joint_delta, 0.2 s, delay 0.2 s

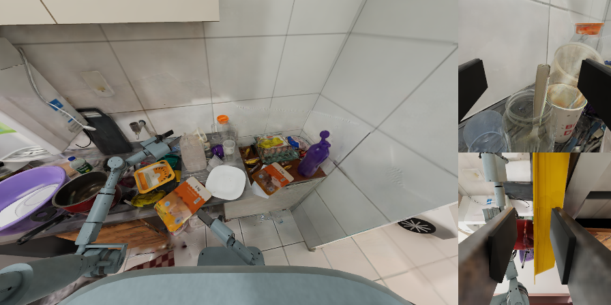R joints 84 -104 -115 -79 106 31 -41, 328 141 41, 61 80 -1, -1 0 -100, 30. L joints -113 -78 91 -97 -78 40 59, 731 325 192, 78 -62 -1, -62 -78 0, 87. Base. Camera 123 1 680, 69 0 -73, -1 -100 -1

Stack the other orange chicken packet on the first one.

R540502469529543464484500 L500500500500500500500501 B500500500
